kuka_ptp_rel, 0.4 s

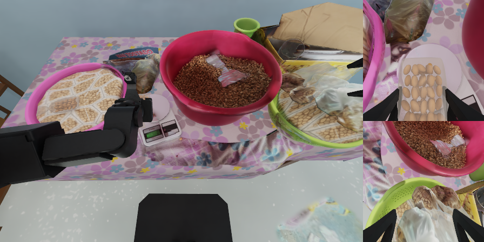R joints -24 76 11 -91 -45 75 24, 484 -391 282, 38 57 -73, 92 -17 35, 70. L joints 39 -36 -81 120 35 82 -52, 521 160 120, 73 2 -68, 2 -100 -1, 50. Torso joints 12. Base. Camera 219 24 529, 51 -1 -86, 0 -100 1

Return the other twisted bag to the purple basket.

R: PTP_REL {A1 -0.41, A2 1.04, A3 1.00, A4 -0.31, A5 0.22, A6 -0.15, A7 -0.10}
R: GRIP(70.8)
L: PTP_REL {A1 4.20, A2 -7.38, A3 5.10, A4 6.20, A5 1.04, A6 -8.28, A7 -8.49}
L: GRIP(44.5)
SET_base({forward 0.0, left 0.0, turn_left -0.12})
